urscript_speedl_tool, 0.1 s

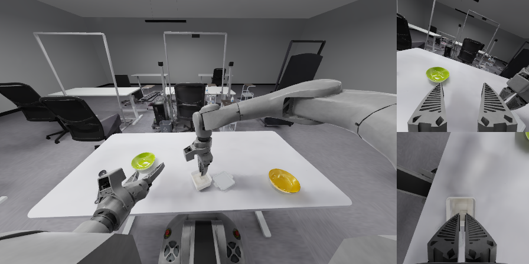R 23 538 401, 0 100 -1, -42 1 91, 15. L -220 421 331, 3 37 93, 94 -33 10, 119. Base. Camera 615, 0 55 84, 100 0 0

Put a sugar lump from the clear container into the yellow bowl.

speedl(in_tool([-0.008, 0.005, -0.009, 0.00, 0.00, 0.00]), a=5) # right
rq_move(234) # right
speedl(in_tool([0.000, 0.000, 0.000, 0.00, 0.00, 0.00]), a=5) # left
rq_move(2) # left
set_base([0.000, 0.000, 0.00])
